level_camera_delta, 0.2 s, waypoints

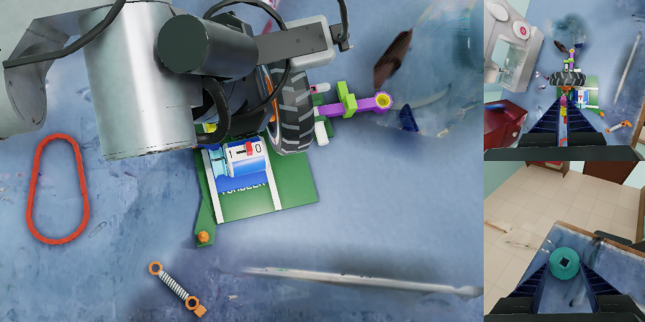R 502 830 20, 23 75 -62, -93 -2 -37, 63. L 38 603 262, 41 85 34, 26 25 -93, 13. Camera 858, 2 96 27, 100 -3 0

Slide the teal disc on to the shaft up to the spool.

R435468574543451541459 L500499500500500500487
